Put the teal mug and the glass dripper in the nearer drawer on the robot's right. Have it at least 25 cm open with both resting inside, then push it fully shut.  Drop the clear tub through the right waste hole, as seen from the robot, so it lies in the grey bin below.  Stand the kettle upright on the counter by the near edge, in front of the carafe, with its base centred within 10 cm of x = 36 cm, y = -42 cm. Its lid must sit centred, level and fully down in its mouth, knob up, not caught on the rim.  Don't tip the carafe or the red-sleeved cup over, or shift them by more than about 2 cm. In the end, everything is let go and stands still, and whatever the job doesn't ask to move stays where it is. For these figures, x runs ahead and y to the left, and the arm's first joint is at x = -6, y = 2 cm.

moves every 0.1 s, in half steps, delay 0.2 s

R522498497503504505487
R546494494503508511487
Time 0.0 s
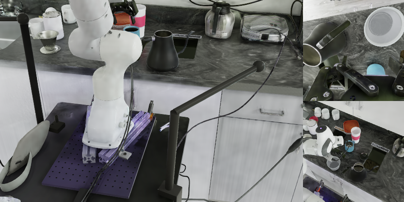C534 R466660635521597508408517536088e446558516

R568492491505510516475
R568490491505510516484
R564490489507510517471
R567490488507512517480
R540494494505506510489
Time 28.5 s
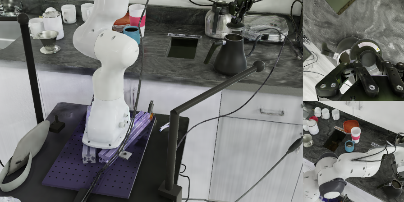C534 R588652629489598514579500561038e488568566

R511494491
R511494491
R511494493
R505494497
R500494500
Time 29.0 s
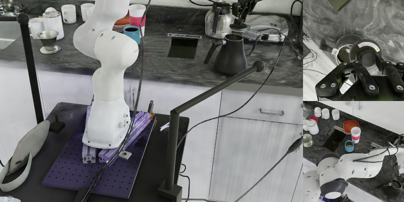C534 R591652627489599513578500562038e490569566

R498494499
R498492499
R498492499
R498494499
hold
hold
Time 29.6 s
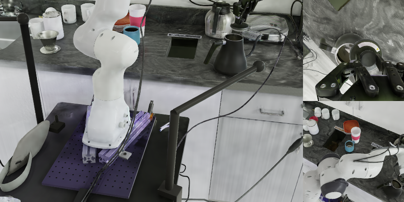C534 R591651627489598514578500562038e490569566

hold
R485504480
R472508463
R477506467
R483508475
R487516481
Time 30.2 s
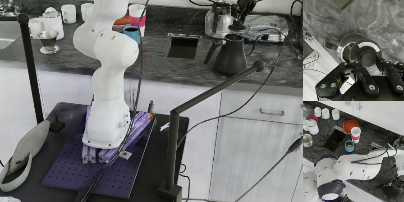C534 R588652622489598514578500562038e488567564

R483518475
R489506484
R496508494
R502518501
R503522499
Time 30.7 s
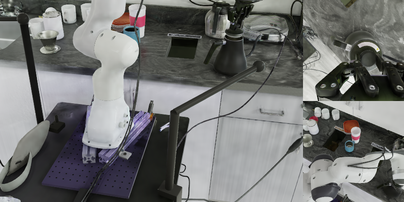C534 R584654617489598514578500562038e484564559

R502514501
R499508502
R501512503
R502516501
R502510501
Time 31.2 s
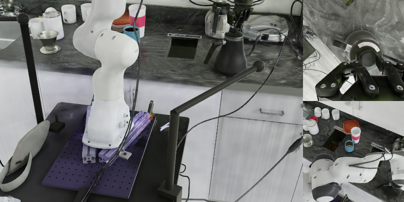C534 R584658617489598514578500562038e485564560

R502504501500498500518
R502500501500498500518
R502500501500500500518
R502500501500500500511
hold
